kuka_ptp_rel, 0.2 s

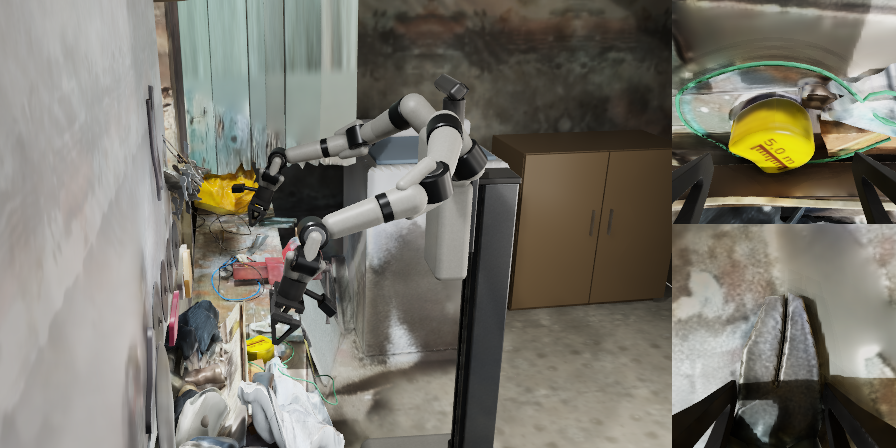R joints -45 43 -31 -54 61 54 -1, 539 -444 13, 39 -6 -92, -15 -99 0, 54. L joints -54 62 -52 -71 -104 -52 6, 485 441 73, 35 -1 -94, -1 100 -1, 89. Camera 500 1795 814, -10 -93 -34, -99 11 0

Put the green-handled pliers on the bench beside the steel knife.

R: GRIP(13.2)
L: PTP_REL {A1 0.03, A2 0.28, A3 -0.12, A4 -0.25, A5 0.01, A6 0.17, A7 0.22}
L: GRIP(89.9)
